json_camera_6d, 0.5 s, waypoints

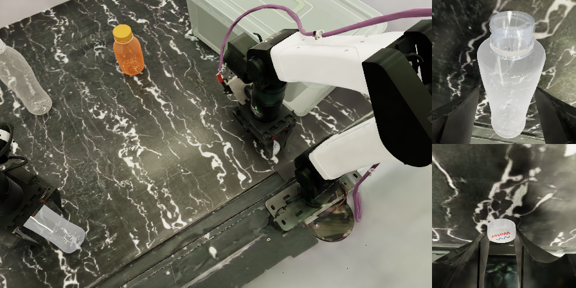R 118 1 777, 1 47 88, 78 -56 29, 31. L -323 146 687, -5 43 90, 48 -78 40, 65. Camera 705, 0 -47 -88
{"right": {"position": [0.118, 0.001, 0.777], "rotation": [-0.629, -0.681, 0.374, 0.777, -0.561, 0.286], "gripper": 0.031}, "left": {"position": [-0.323, 0.146, 0.687], "rotation": [-0.874, -0.457, 0.166, 0.483, -0.779, 0.400], "gripper": 0.065}}

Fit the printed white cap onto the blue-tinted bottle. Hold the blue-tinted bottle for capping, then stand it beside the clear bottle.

{"right": {"position": [0.118, 0.001, 0.777], "rotation": [-0.629, -0.681, 0.374, 0.777, -0.561, 0.286], "gripper": 0.023}, "left": {"position": [-0.323, 0.146, 0.691], "rotation": [-0.867, -0.468, 0.172, 0.496, -0.772, 0.397], "gripper": 0.036}}
